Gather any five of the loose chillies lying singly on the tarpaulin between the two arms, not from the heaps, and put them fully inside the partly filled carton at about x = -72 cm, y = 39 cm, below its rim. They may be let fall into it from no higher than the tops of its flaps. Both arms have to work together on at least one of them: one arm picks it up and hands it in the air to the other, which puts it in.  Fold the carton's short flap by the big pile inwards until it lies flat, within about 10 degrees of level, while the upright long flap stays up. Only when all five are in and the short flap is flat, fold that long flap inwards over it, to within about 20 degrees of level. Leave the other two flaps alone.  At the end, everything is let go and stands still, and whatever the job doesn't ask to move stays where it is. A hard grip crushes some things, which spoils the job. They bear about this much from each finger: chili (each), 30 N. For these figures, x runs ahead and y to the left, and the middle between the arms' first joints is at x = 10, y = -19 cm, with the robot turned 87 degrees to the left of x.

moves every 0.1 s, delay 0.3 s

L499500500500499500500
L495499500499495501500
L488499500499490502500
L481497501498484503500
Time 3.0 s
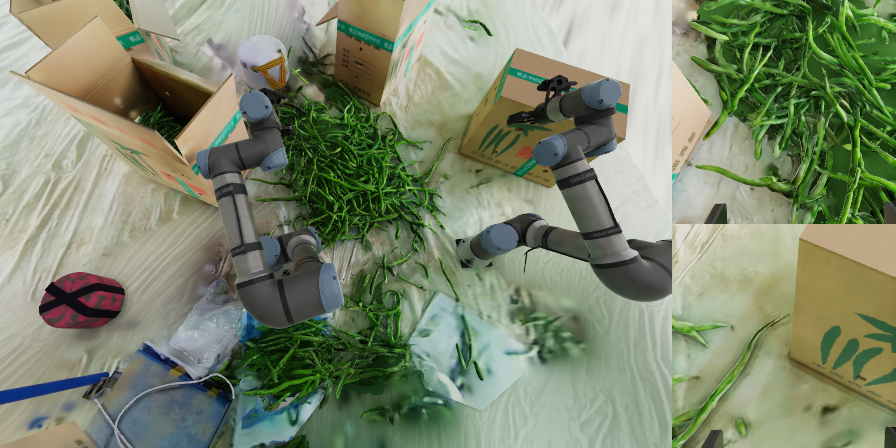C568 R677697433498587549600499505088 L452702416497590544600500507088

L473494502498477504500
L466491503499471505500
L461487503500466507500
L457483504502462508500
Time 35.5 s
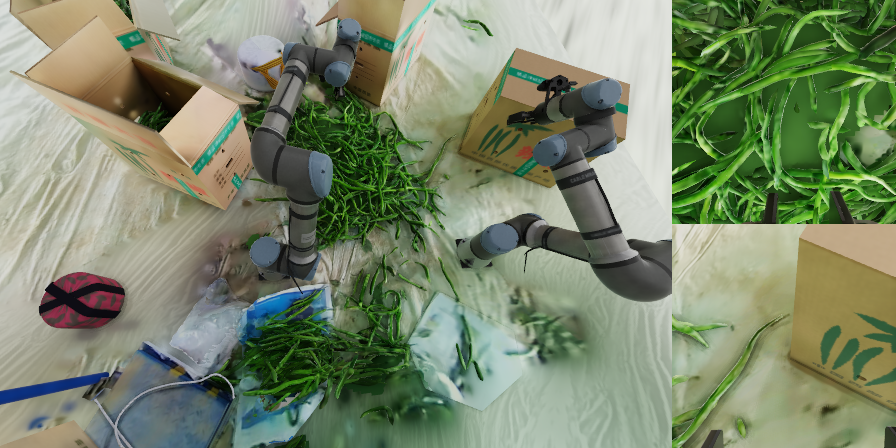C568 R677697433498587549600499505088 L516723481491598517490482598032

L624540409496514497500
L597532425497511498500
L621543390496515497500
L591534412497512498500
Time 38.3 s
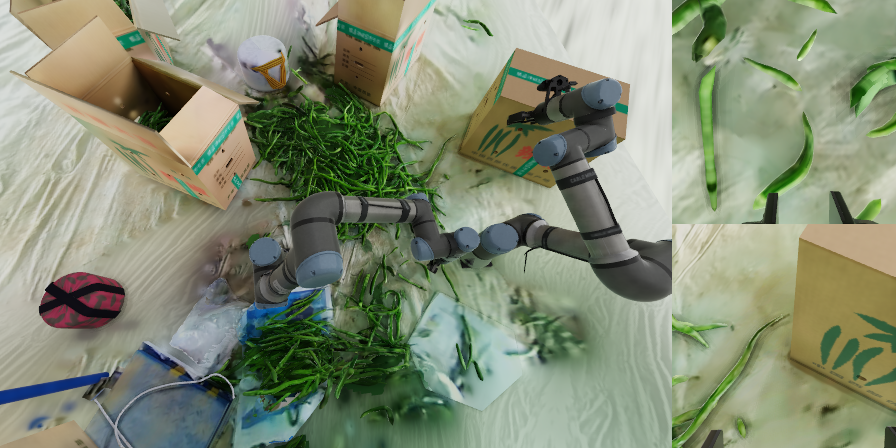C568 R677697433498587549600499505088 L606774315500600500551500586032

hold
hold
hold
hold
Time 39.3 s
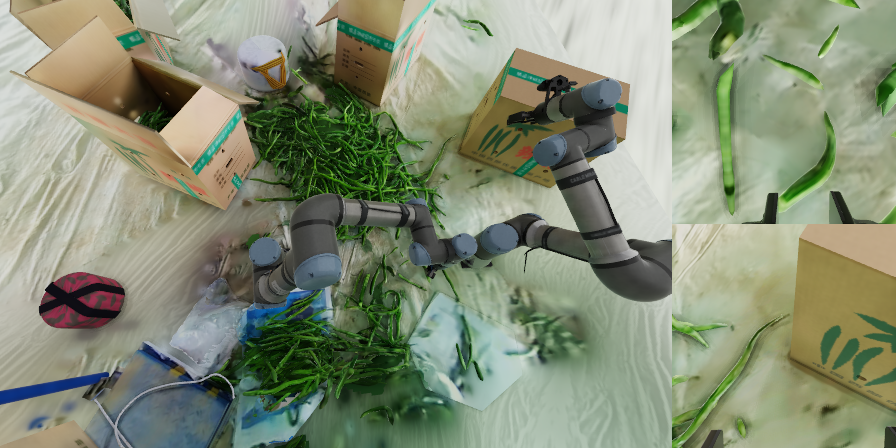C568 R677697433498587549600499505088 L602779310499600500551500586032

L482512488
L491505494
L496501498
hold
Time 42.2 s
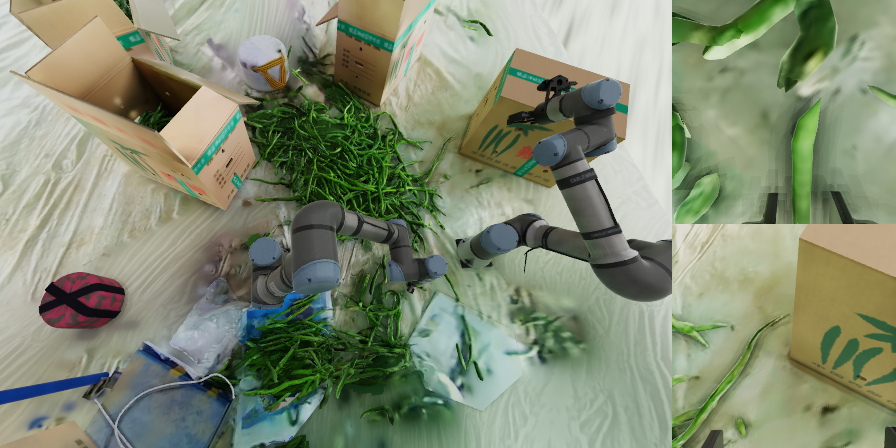C568 R677697433498587549600499505088 L591799302500600500550500586032

L498503499
L499496499
L499489500
L499483500
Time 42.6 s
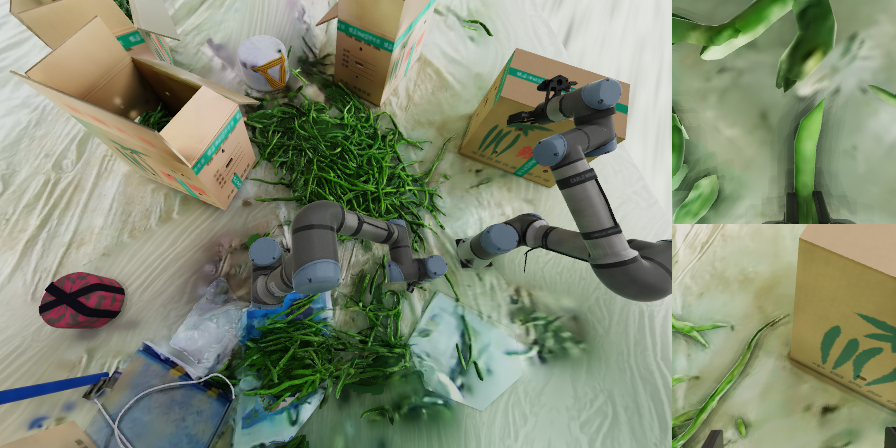C568 R677697433498587549600499505088 L591800302500600500551500586012

L500477500
L502478500
L501478502500500501500
L501478505
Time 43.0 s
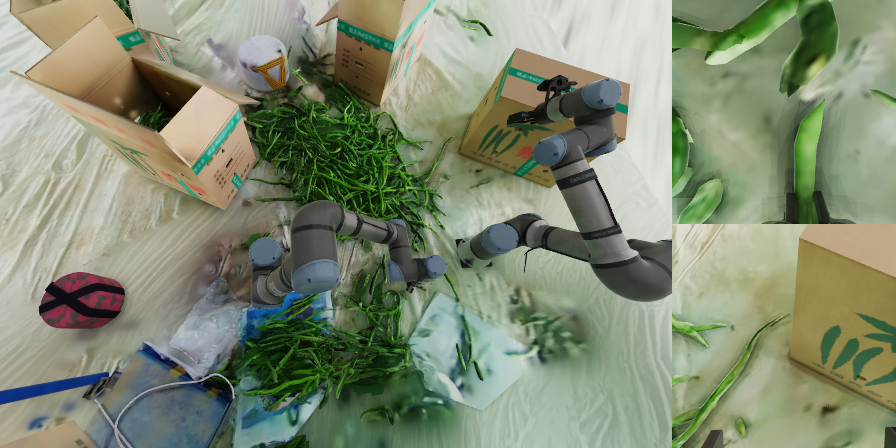C568 R677697433498587549600499505088 L590798302500600500551500586012

L500477508501500502500
L500478508
L500483507
L501488505
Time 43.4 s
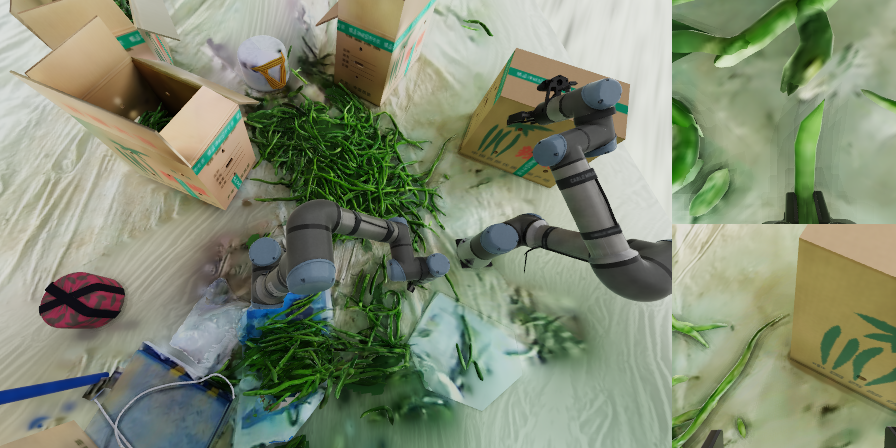C568 R677697433498587549600499505088 L590794302499600500551501586012

L501492503
L501494502
L501495501
L502495501
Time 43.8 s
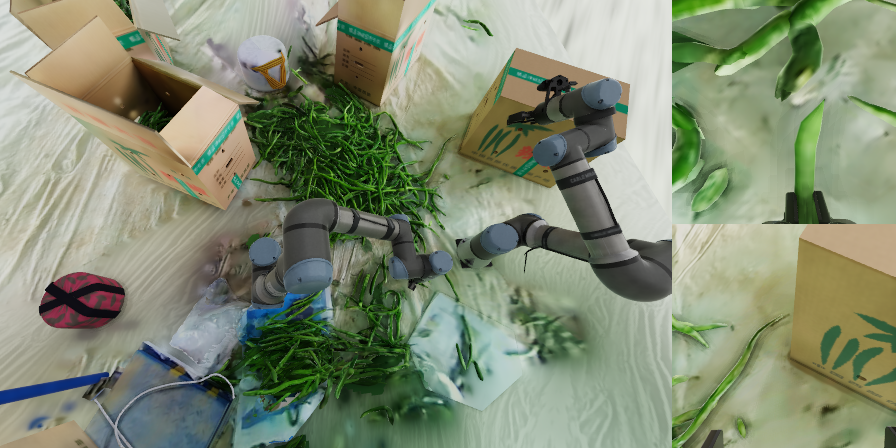C568 R677697433498587549600499505088 L589791303497600501551501586012

L502496501
L501497501
hold
hold
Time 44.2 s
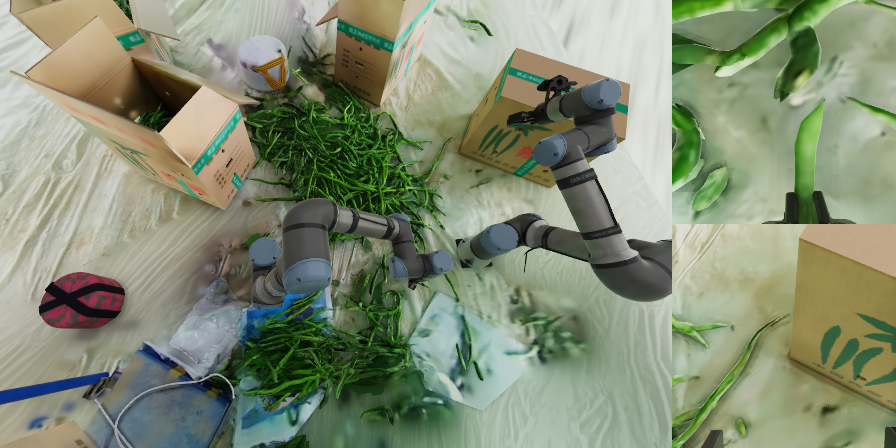C568 R677697433498587549600499505088 L590790304497600501551500586012

hold
hold
hold
L501500503
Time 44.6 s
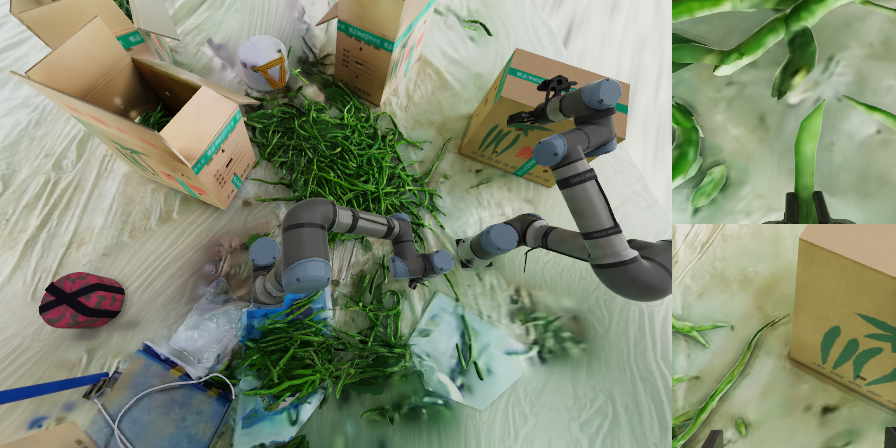C568 R677697433498587549600499505088 L590789304498600501551500586012

L504497514501499500500
L509493531501497500500
L514486553501495500500
L518480578502492499500
L519473603502490499500
L516466628503488499500
L511472605502490499500
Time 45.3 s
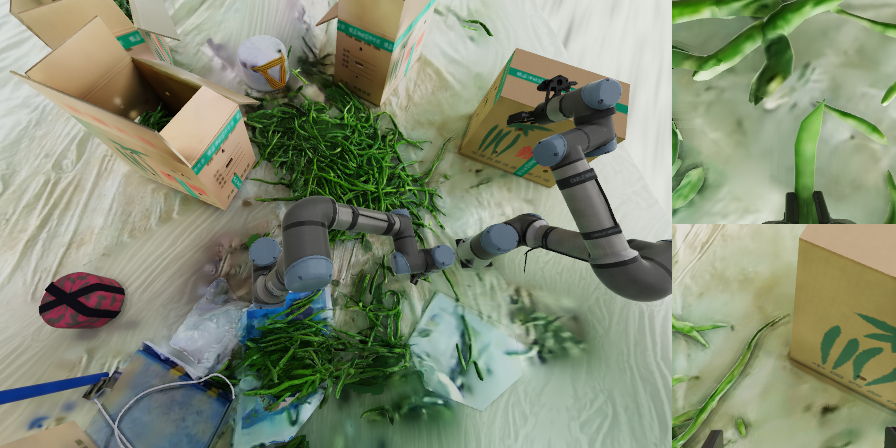C568 R677697433498587549600499505088 L592787312498600502548499588012

L504467623503488499500
L495461642504487499500
L493468617503489499500
L481460641504487499500
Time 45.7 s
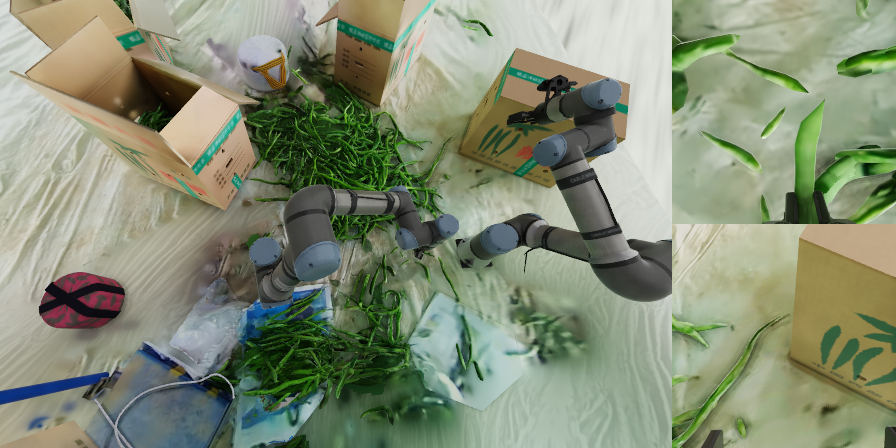C568 R677697433498587549600499505088 L596780340499600504540497592012

L483470605503490499500
L468461632504487499500
L473469601503490500500
L453459632504487500500
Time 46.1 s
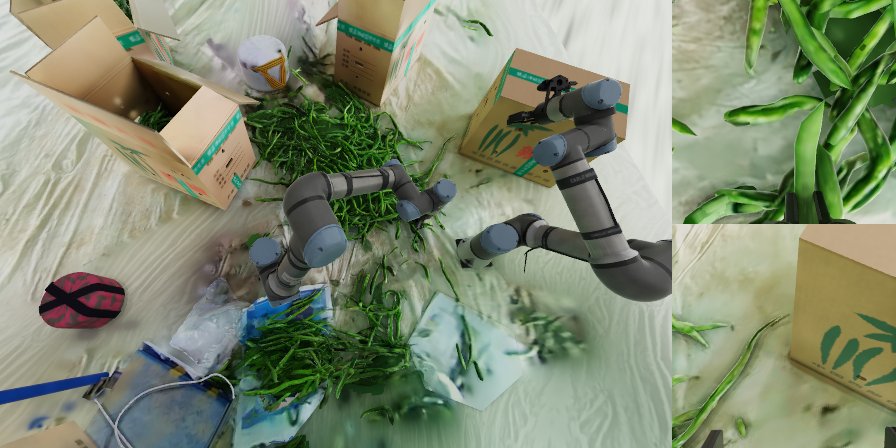C568 R677697433498587549600499505088 L594771371499600507530494595012

L461467602503490500500
L436456632504487500500
L448466602503490500500
L419454630504486501500
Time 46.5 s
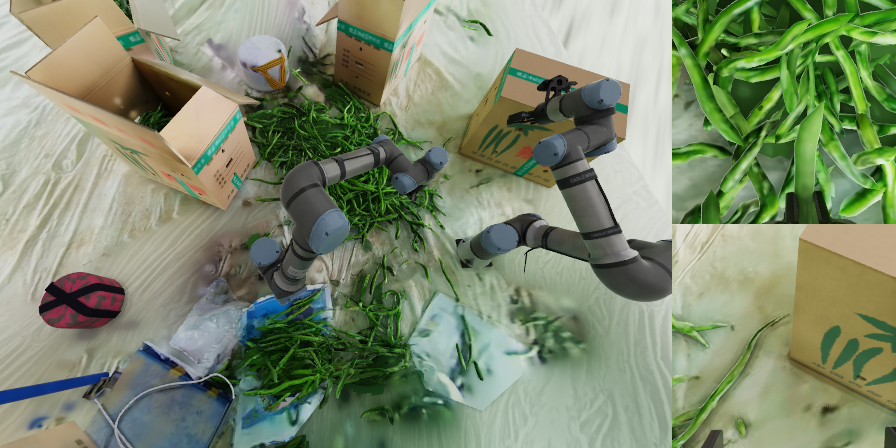C568 R677697433498587549600499505088 L586763399499600509521491597012

L435464599503489501500
L402452624504486502500
L422463594503489501500
L386451615503485502500
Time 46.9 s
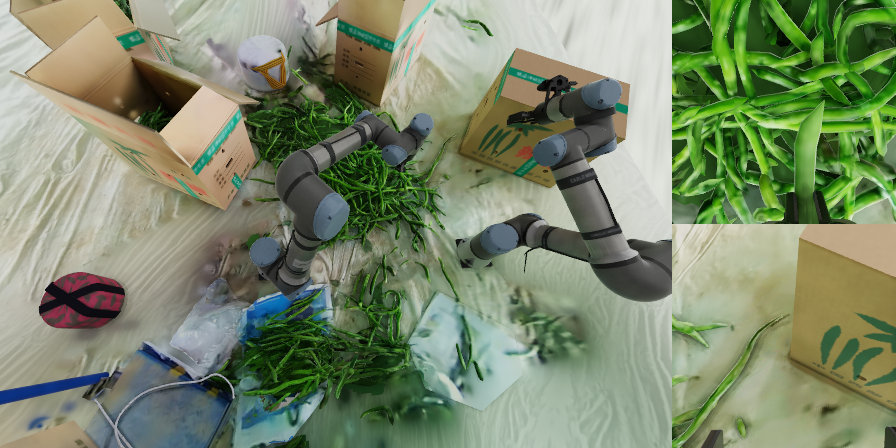C568 R677697433498587549600499505088 L571753428497599512511488599012

L409462587503489502500
L372450604503485503500
L398461577503489502500
L360449589503485503500
